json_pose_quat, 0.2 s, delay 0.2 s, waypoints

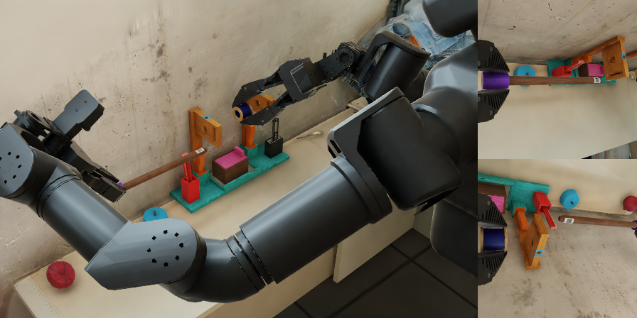R 486 75 206, 60 51 -62, 71 0 70, 32. L 473 398 183, 14 -58 -80, -98 0 -18, 23. Camera -318 775 904, 60 -51 -61, -65 -76 0
{"right": {"position": [0.486, 0.075, 0.206], "rotation": [0.087, 0.560, 0.703, 0.429], "gripper": 0.032}, "left": {"position": [0.473, 0.398, 0.183], "rotation": [0.156, 0.650, -0.691, 0.276], "gripper": 0.023}}

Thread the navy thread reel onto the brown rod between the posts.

{"right": {"position": [0.507, 0.090, 0.189], "rotation": [0.089, 0.561, 0.701, 0.431], "gripper": 0.012}, "left": {"position": [0.507, 0.394, 0.189], "rotation": [0.159, 0.652, -0.686, 0.281], "gripper": 0.002}}
